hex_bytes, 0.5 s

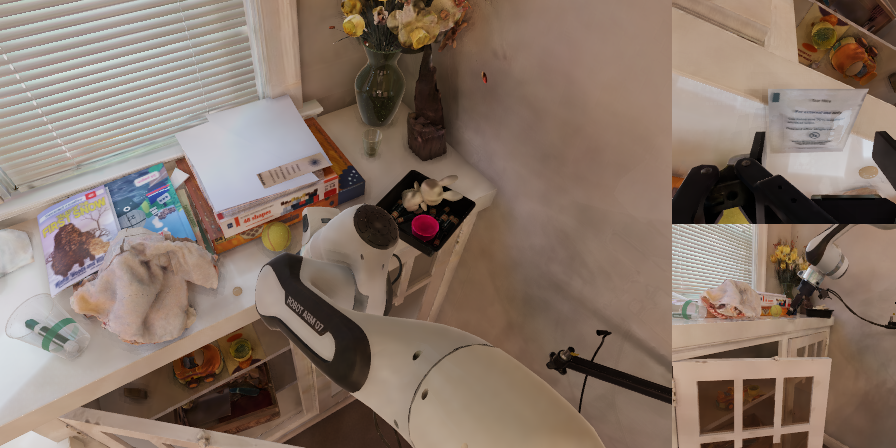R -88 744 442, -42 87 26, -54 0 -84, 79. Camera 1153, 1 78 62, 100 -1 0

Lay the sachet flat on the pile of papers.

84D8078858008008001AA
